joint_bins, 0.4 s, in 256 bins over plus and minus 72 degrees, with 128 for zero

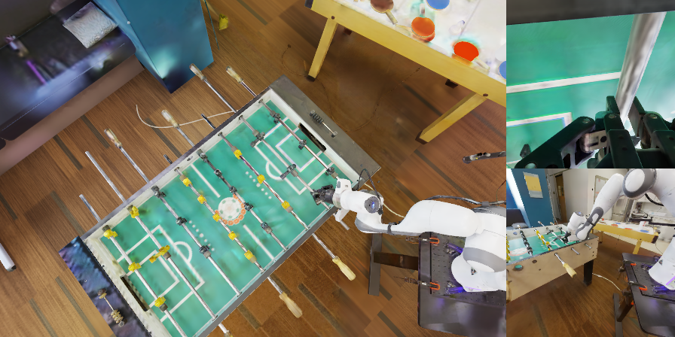R joints -22 53 1 -91 -25 177 43, 768 -259 79, 51 -20 -84, 61 77 19, 16. Camera 1045 -2 1396, 4 -25 -97, -99 -16 0

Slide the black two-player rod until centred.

130 123 126 119 128 129 130 0
